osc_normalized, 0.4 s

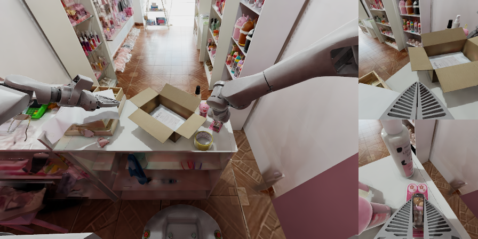R 607 -195 24, 43 -24 -87, -49 -87 0, 24. L 617 342 138, 54 -56 -63, -76 -65 -7, 0. Base. Head 0 47. Camera 61 27 624, 68 0 -74, 1 -100 0

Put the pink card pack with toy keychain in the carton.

[0.006, -0.002, 0.150, -0.001, -0.003, 0.005, 0.77, 0.000, 0.000, 0.000, 0.000, 0.000, 0.000, 1.00, 0.000, 0.000, 0.000, 0.000, 0.000]
